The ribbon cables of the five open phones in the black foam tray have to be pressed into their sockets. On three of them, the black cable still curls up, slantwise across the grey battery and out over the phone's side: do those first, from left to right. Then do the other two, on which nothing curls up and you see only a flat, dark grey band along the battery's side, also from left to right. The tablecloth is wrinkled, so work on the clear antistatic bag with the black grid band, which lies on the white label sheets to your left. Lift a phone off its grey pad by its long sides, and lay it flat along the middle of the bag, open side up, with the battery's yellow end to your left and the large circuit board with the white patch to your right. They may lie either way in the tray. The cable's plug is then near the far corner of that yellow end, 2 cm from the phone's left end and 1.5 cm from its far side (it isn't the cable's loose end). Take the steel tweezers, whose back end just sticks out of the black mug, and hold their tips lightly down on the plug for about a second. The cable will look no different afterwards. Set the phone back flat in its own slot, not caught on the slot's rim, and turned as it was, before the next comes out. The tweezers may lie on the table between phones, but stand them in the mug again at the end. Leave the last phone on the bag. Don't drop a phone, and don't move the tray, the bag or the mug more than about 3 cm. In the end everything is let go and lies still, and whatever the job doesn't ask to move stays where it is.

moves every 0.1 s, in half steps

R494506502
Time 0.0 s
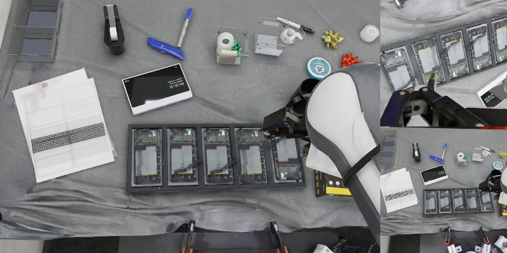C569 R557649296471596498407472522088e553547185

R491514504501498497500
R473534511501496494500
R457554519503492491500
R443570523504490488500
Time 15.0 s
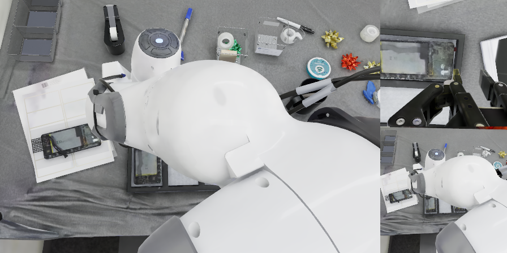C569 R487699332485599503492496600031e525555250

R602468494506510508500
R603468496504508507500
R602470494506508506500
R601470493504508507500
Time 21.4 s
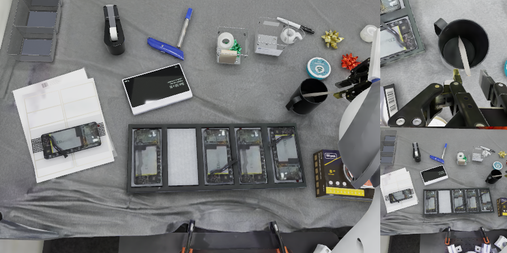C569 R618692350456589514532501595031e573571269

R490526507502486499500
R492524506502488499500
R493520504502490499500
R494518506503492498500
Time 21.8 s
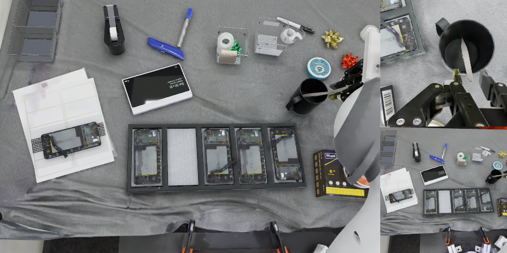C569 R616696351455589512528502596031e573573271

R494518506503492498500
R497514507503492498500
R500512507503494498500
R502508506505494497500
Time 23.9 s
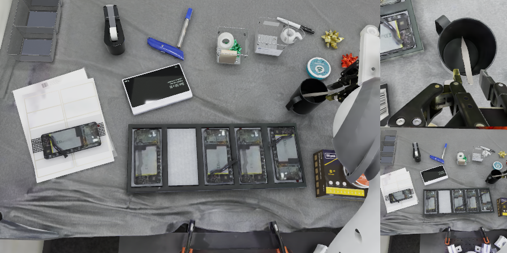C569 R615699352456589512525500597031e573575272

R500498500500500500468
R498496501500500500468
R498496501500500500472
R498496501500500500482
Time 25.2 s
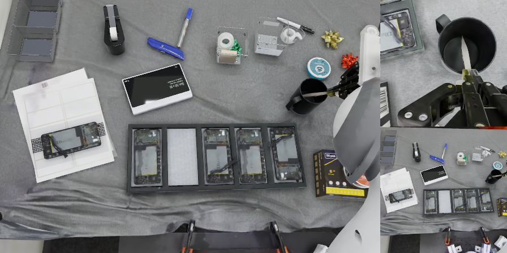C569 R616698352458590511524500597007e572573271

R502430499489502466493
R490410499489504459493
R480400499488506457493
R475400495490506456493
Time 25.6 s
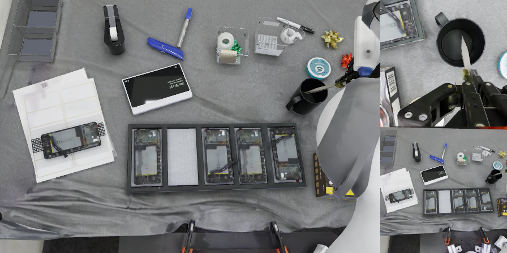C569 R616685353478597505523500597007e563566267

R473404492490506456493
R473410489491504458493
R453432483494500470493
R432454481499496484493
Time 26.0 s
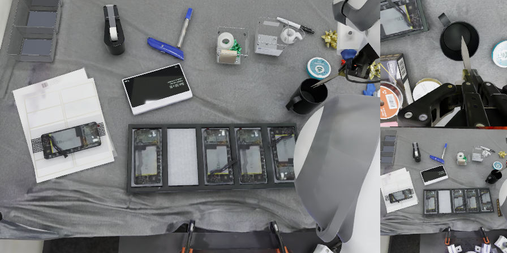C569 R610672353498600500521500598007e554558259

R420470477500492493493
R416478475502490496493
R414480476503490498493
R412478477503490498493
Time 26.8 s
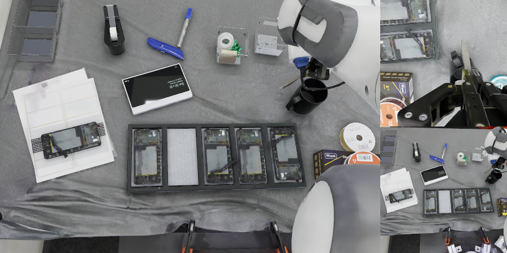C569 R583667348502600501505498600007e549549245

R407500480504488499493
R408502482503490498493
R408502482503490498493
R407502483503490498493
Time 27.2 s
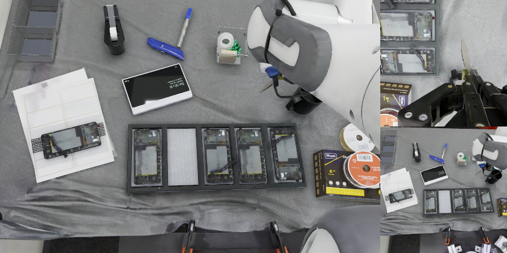C569 R568667346503600503496497600007e548547240

R410502483503490498493
R411500485503490498493
R411500485503488498493
R412502487503488498493
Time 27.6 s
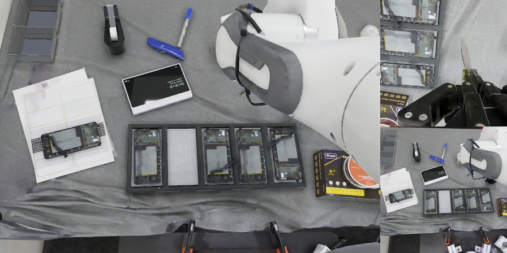C569 R553668344504600504488496599007e547546236

R411502485503490498493
R412504487503490498493
R412504487502490499493
R412504487502490499493
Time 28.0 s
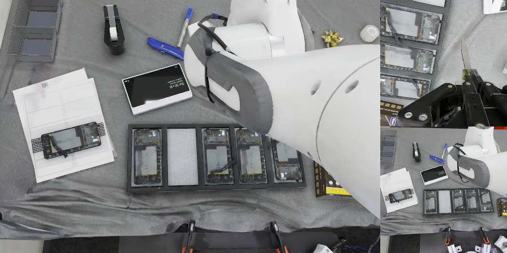C569 R538668341504600505479496598007e545545234

R413502488503490498493
R414502490503490498493
R413504488503490498493
R411506490503490498493
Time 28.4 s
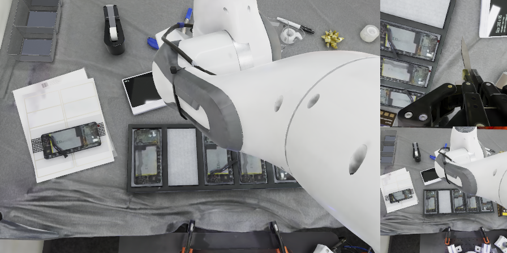C569 R524668339505600507471495596007e543545233

R412508491502490496493
R412510491501490497493
R412512494501490497493
R414516497501490497493
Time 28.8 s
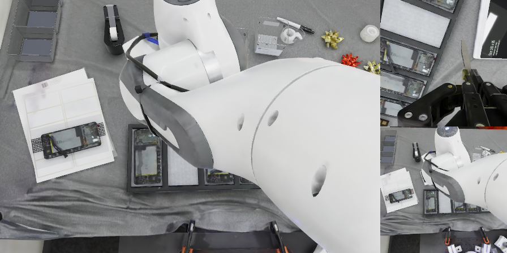C569 R509669336505600508463494593007e541545233

R413520500501490494493
R411524504501490494493
R409524508501490494493
R407526512501490494493
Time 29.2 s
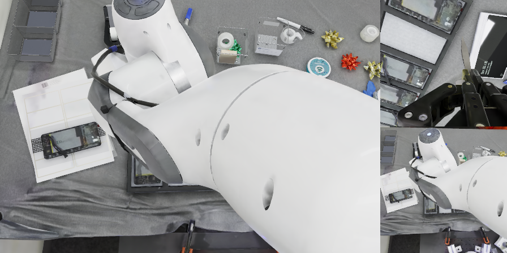C569 R496670332505599509455494589007e537546234

R405528513501490494493
R406530514501490494493
R405530513501490494493
R403532514501490494493
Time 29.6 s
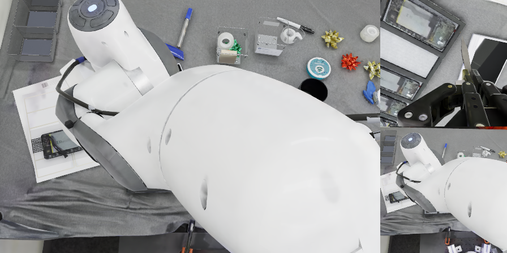C569 R482673330506599510448494585007e531548237

R403532514501490494493
R402532512501490494493
R402532512501490494493
R402532512500490493493
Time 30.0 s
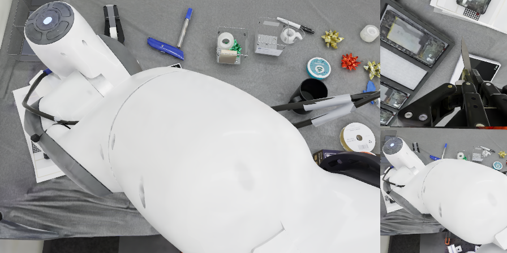C569 R467676329506599512440494580007e525550240

R402532512500490493493
R401534511500490493493
R405534508499490491493
R403534507499492491493
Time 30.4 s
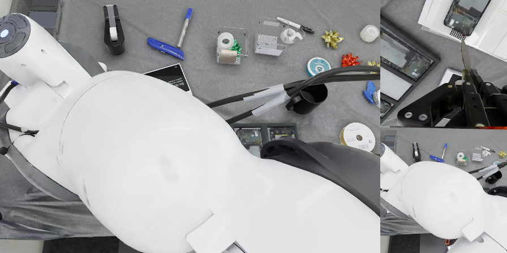C569 R453679327506599514433494574007e518554243

R405534506498492489493
R405532506498492489493
R405532506498490489493
R403534507498490489493
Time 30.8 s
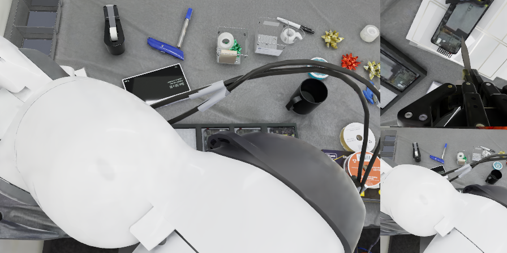C569 R440681325507599515428495570007e511558245

R403534507498490489493
R411536507498492489493
R422538509498492489493
R435536510498494489493
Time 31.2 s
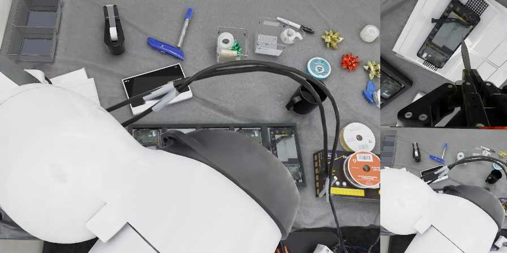C569 R426684323508598516423496564007e503565247

R447534511499496491493
R457530512499496491493
R465526512499498491493
R476520511497500492493
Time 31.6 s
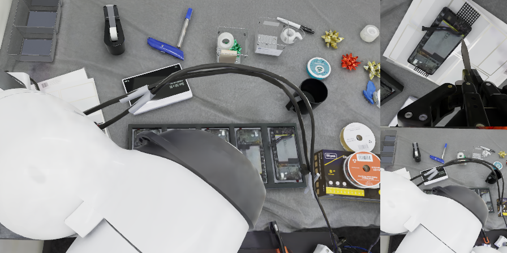C569 R419687323509598517421497561007e499569248

R486522512497500492493
R493526512497500492493
R497530509497498492493
R496534508497498492493
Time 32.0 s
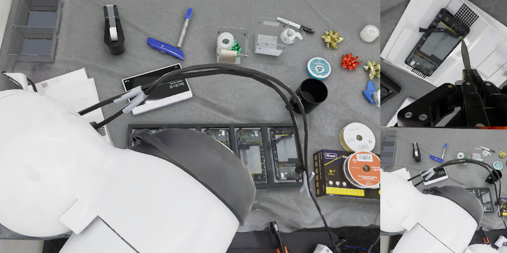C569 R418689324509598517420497560007e498571249

R496534508497498492493
R494528509497498495493
R494522509
R495516511
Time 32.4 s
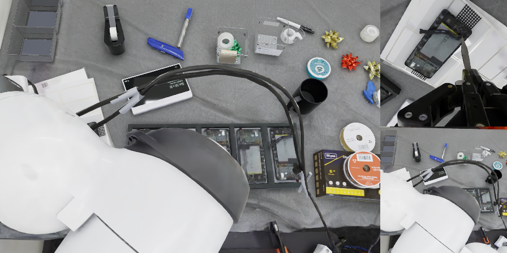C569 R418691323510598516420498560007e497572250

R495514511
R495514511
R497514509
R500512507
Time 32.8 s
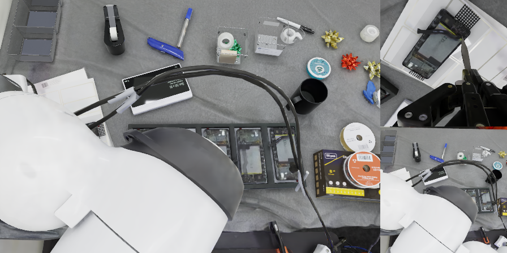C569 R417692324511598516419499559007e496574250

R501506504
hold
R503496501
R503496498
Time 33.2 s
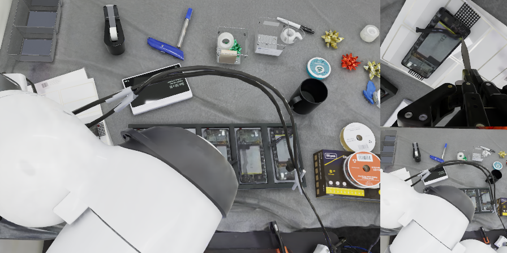C569 R417693325512598516419500559007e495575251

R502496496
R503498493
R502498496
R502498496
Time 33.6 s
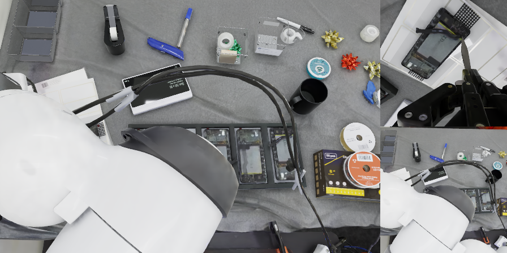C569 R417693325512598515420500560007e495575251

R502498496
R502498496
R502498496
R505504497
R505510497
R507516496
R505520497
R503522498
R500524500
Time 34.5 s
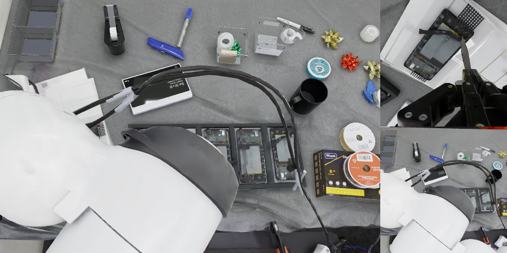C569 R418694324513598515420501560007e495575251

R498522501
R497518502
R495514503
R493512504
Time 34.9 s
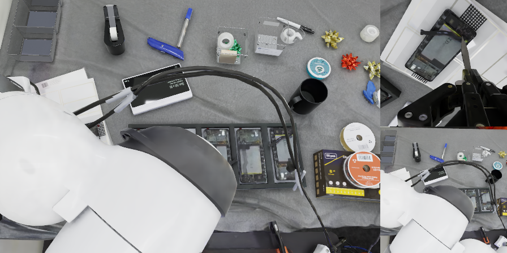C569 R419695324513598514420502560007e495575251

R493512504
R493510504
R495508503
R495508503
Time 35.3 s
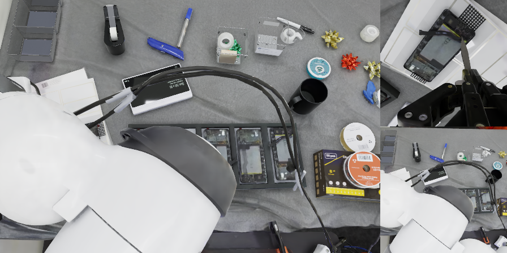C569 R419696324513598514420501560007e495576251

R495508503
R495508503
R495508503
R495508503
R495508503
R497508502
R497508502
R497508502
R497496502
R497486502
R502458503500492500493
R512432504499486498493
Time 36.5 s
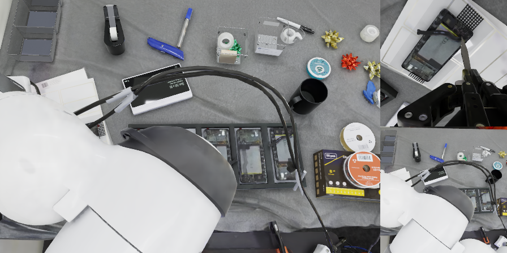C569 R418695325511598515419500558007e496575251

R542426508496480498493
R573428509496476498493
R598440507492476496493
R610450503492476496493
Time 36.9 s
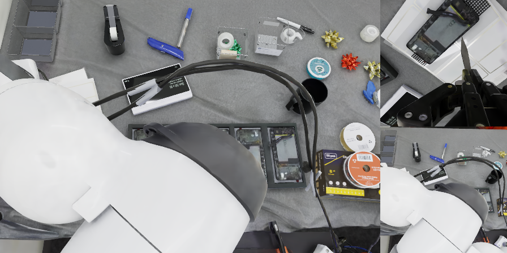C569 R425687329510598516413501549007e501569250

R611458501493474497493
R606462497493474500493
R605462495493474500493
R604462493493474500493
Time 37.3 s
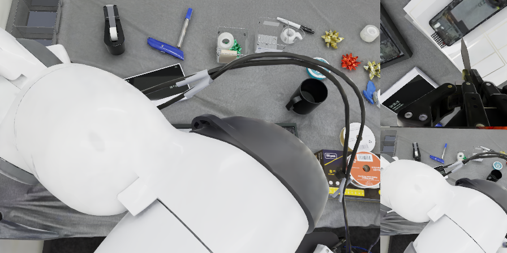C569 R441684332510598514408503538007e509563250

R599460494493474500493
R599460494493474500493
R598460495493474500493
R598462495496474501493
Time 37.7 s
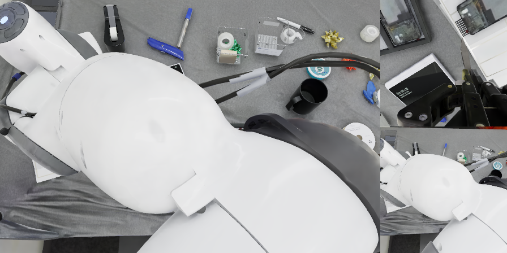C569 R455681335509599513404505527007e517557248

R596462496496474501493
R598462495496474501493
R596462496494474502493
R597462498496472501493
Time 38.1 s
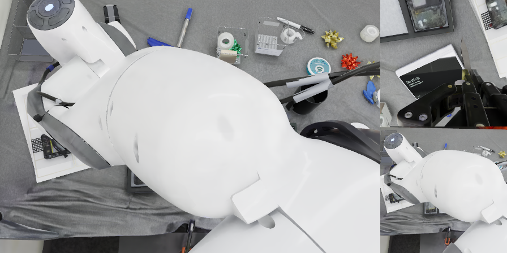C569 R469677337507599512401505515007e525553245

R595462499496472501493
R595464499496474501493
R594464500496474501493
R595464502496474501493
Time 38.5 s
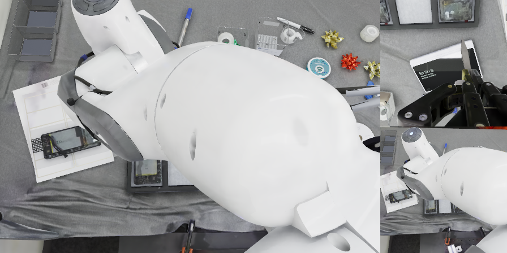C569 R483674340506599511400505502007e531550243

R595466502496474501493
R596468503497474499493
R596470503497472499493
R593472503497472499493
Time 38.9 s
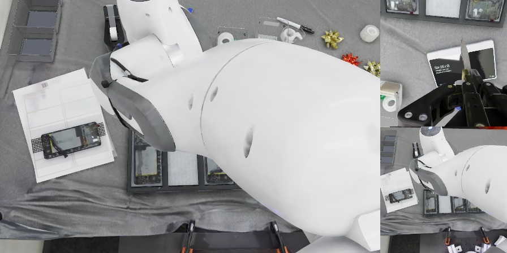C569 R496671342505599510401506491007e535548241

R593474503497474502493
R593476503497474502493
R593478506497474502493
R593480506498472501493
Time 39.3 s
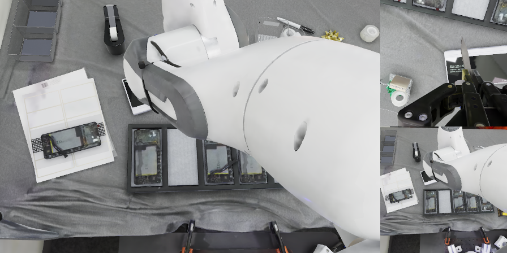C569 R511670345503600509402505479007e540547239

R591482507497472499493
R590484505497472499493
R588488506497474502493
R590490505497474502493
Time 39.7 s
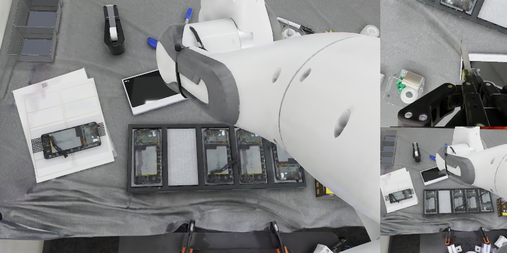C569 R525669347502600508406505467007e543547239

R591490507497474502493
R589490508496474501493
R589492510496472501493
R585492513496472501493
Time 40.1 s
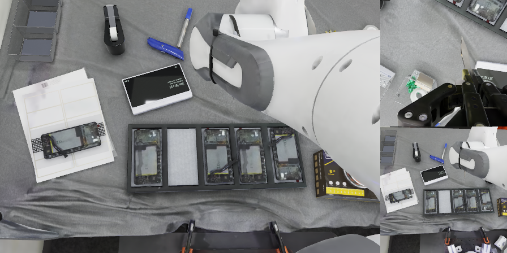C569 R542669349500600508411504454007e546547239

R586492517496472501493
R588494520494474502493
R588494523494474502493
R588496523494474502493
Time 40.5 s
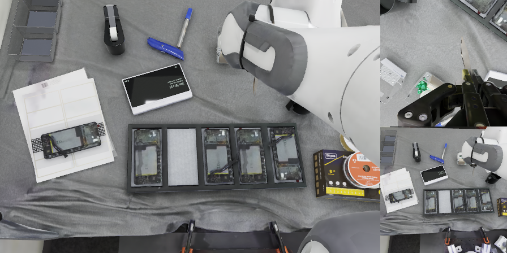C569 R554669351499600508417504445007e548547241

R588496523492472503493
R588496523491472501493
R588496523491472501493
R587496526492472503493
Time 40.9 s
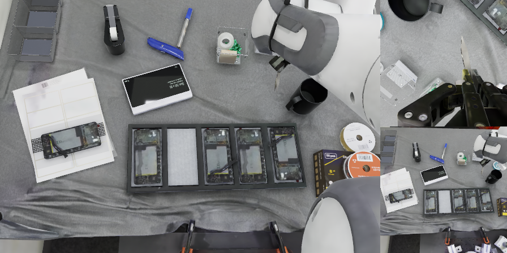C569 R569669354499600508424504435007e551549245

R584496525492472503493
R584496525492474503493
R576496524492476503493
R563494523493478504493
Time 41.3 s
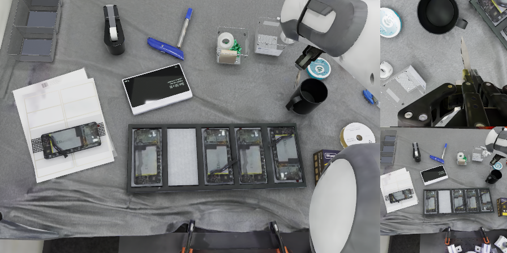C569 R583670356498600507432503427007e554551249

R550494522493480504493
R538494518493484504493
R530492516493486504493
R523492513493488504493
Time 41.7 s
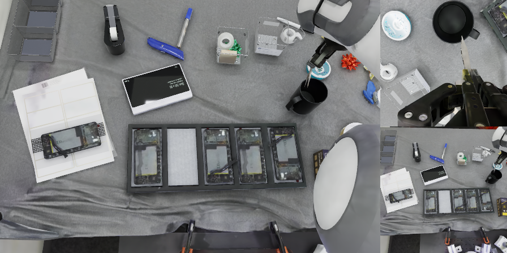C569 R592671358497600506438503421007e556554253

R518490512493490504493
R514490510495492503493
R514490510495492503493
R513490508496492505493
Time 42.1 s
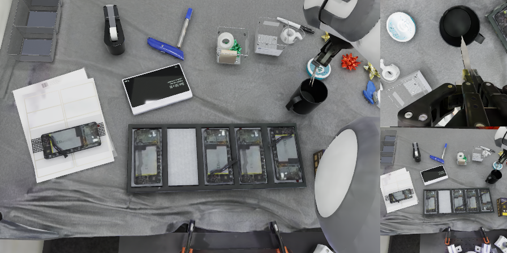C569 R594671359497600505440503420007e557555255

R514490507494492506493
R509490506494494506493
R503490505493494504493
R498490504495496503493
